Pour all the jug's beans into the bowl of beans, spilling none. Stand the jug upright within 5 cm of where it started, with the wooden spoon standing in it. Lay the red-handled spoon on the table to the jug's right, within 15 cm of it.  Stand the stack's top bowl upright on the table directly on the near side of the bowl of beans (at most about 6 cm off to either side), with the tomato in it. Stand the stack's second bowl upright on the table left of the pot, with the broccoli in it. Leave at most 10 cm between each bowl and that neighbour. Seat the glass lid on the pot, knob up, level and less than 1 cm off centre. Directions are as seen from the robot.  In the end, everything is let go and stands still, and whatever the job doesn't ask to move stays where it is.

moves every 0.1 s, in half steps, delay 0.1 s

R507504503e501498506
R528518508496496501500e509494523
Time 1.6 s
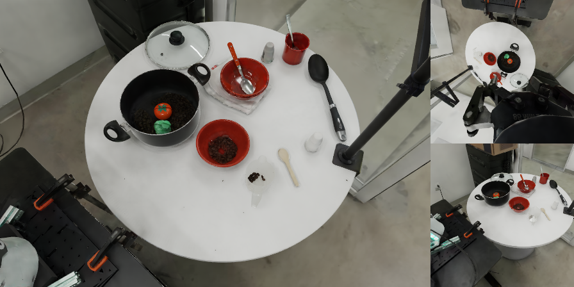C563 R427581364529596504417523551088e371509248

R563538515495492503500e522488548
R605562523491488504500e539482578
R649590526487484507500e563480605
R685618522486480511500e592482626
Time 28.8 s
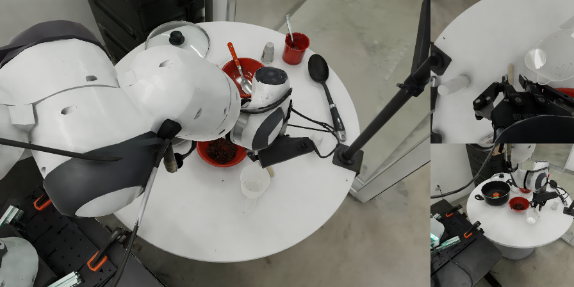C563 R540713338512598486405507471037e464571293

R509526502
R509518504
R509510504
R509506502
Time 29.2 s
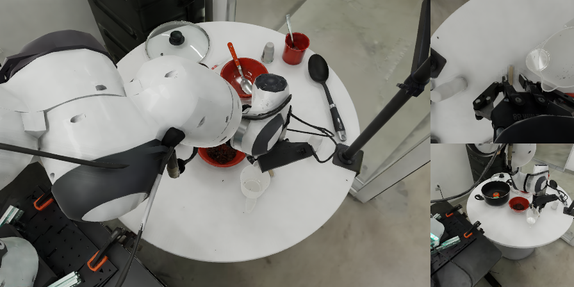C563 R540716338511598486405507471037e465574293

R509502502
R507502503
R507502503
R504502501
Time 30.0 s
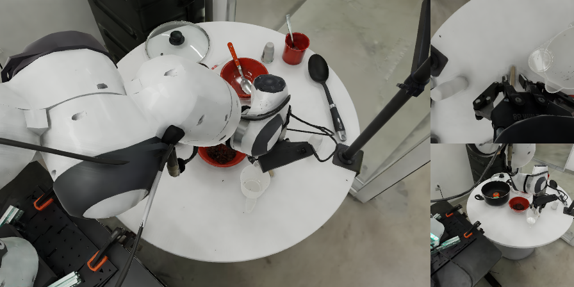C563 R541716339513598486405509469037e464575294

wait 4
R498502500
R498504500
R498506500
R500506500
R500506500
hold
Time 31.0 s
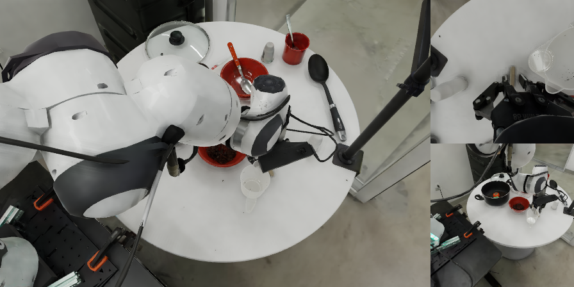C563 R541717338513598486405509469037e464575294

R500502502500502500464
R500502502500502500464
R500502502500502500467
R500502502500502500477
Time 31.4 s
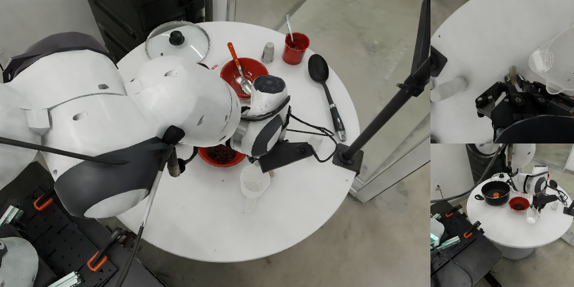C563 R542717338514598486405509469014e464575294

R498502500500502500486
R498500500500502502489
R498500500500502500489
R498500500500502500489
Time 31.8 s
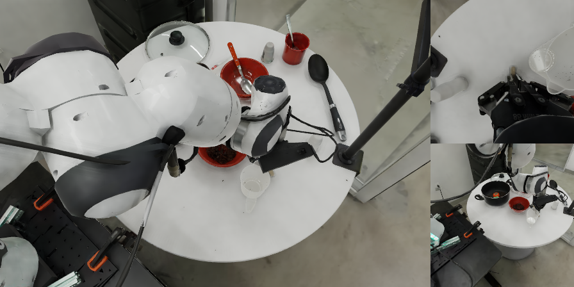C563 R542717339513598486405509470012e464575294

hold
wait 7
R500474498
R500448498
R499406494496500499490
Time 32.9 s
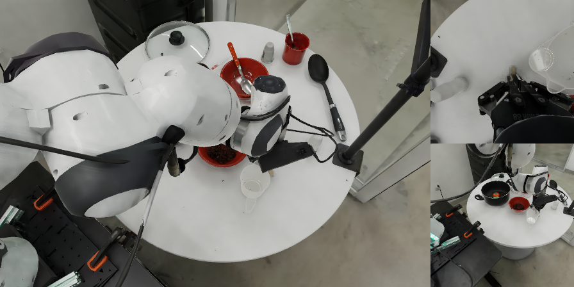C563 R542716339514598486405509471011e464573294

R494368489489500498490
R479332468468500494490
R466308448447500489490
R456296429426500481490
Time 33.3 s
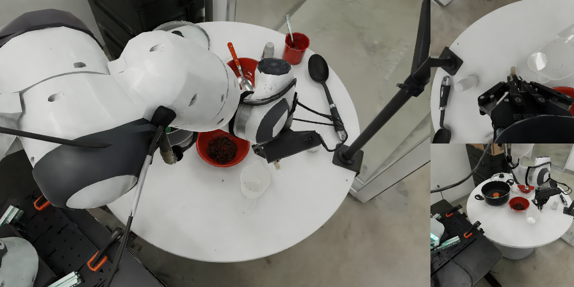C563 R544699338516596477405509470011e460564297

R454292420413500475490
R452316408411498474490
R456342399412498472490
R460378388414498471490
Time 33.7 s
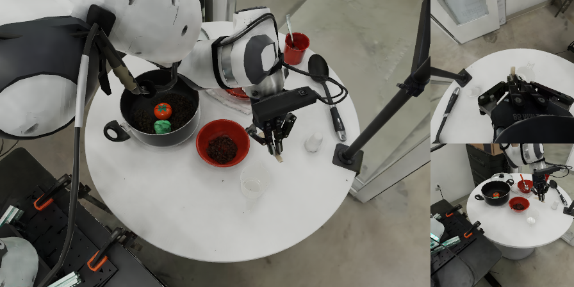C563 R538672328527575439406506467011e448551307

R463402381417498473490
R470438396430498476490
R476464417443498479490
R489506449460498486490
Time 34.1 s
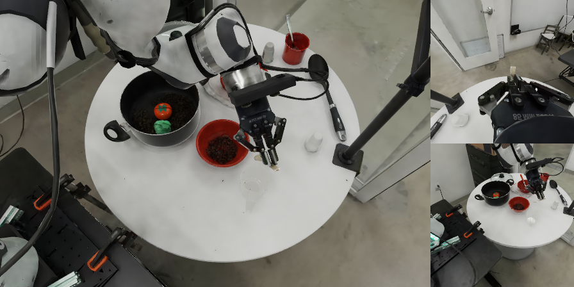C563 R532662314533545417406504465011e442551314

R498534470476496491490
R503554487485496495490
R509560496491498496490
R513566503493498495490
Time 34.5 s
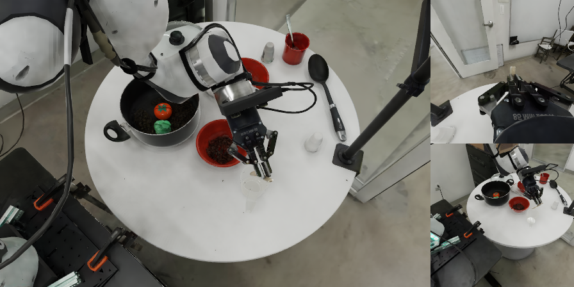C563 R530669311534537414407503464011e442557317

R512572510495498495490
R511580514495498497490
R510586516
R508578517
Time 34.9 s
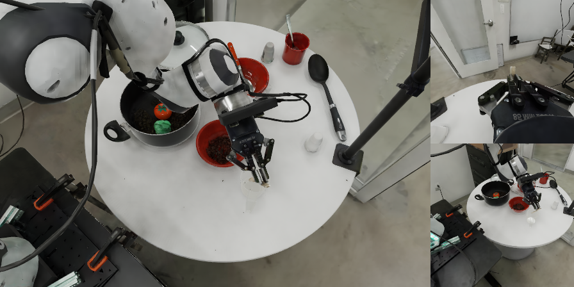C563 R530680311535535413407504464011e444567320

R507566515
R507550513
R506538511
R504522507
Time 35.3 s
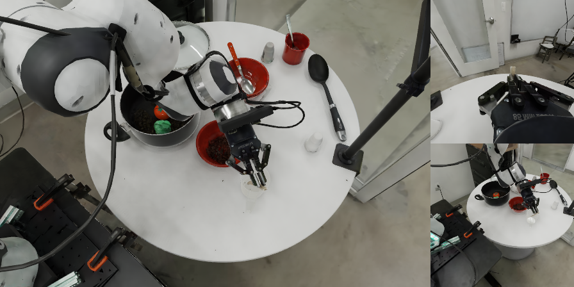C563 R530689313536534413407504463011e445575321

R503512504
R500504502
hold
R498498498500502500522
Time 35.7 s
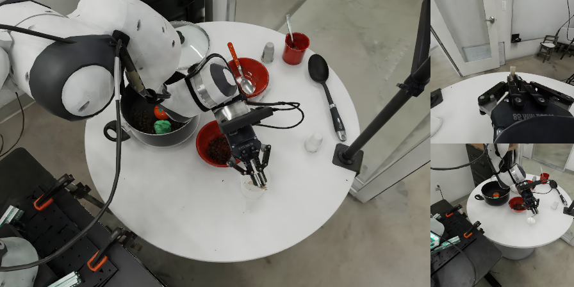C563 R531691314537534414408504462011e445578322

R498500498500502500522
R497500496500502500521
R497500496500502500512
hold
